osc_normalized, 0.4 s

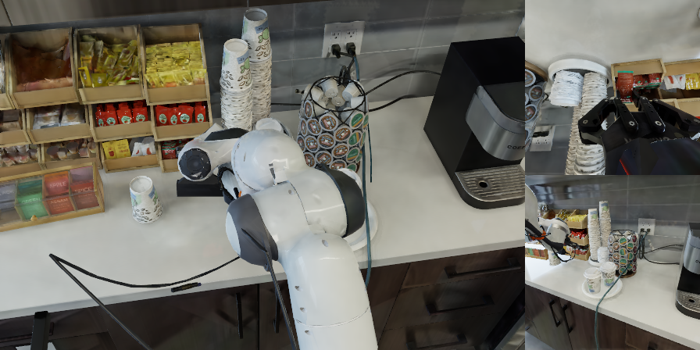R 821 84 127, 75 -15 -64, 24 97 5, 33. Camera -189 200 1138, 64 -18 -74, -27 -96 0

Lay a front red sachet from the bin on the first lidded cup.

[-0.160, -0.237, 0.109, 0.094, 0.260, -0.070, 0.99]
